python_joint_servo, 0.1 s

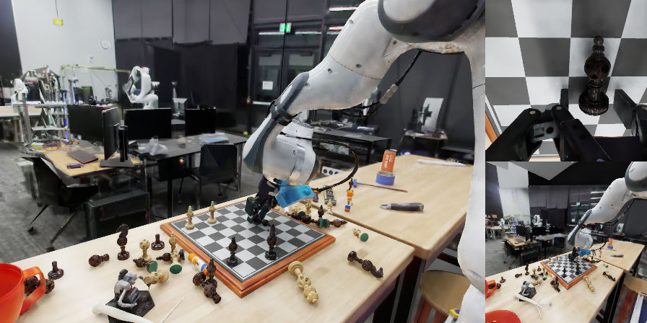R joints -9 13 1 -135 32 170 -40, 581 -111 34, 36 3 -93, -1 100 3, 46. Camera 28 472 416, 71 -66 -24, -67 -74 5
arm.servo_j([-0.163, 0.235, 0.015, -2.362, 0.566, 2.961, -0.691])
arm.gripper.move(0.046)

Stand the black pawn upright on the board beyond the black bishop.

arm.servo_j([-0.222, 0.210, 0.091, -2.392, 0.700, 3.007, -0.817])
